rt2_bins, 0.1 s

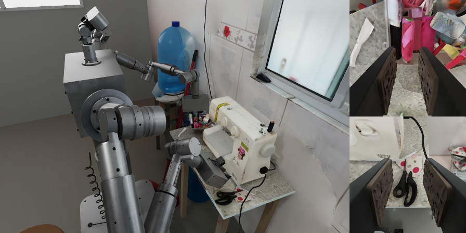R 338 -368 177, 73 0 -68, 0 -100 0, 28. L 456 106 89, 6 -2 -100, 94 -33 6, 20. Camera -45 -804 821, 31 77 -56, 93 -38 0

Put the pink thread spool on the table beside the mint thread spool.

0 128 128 128 128 128 128 166 128 126 123 128 128 128 191
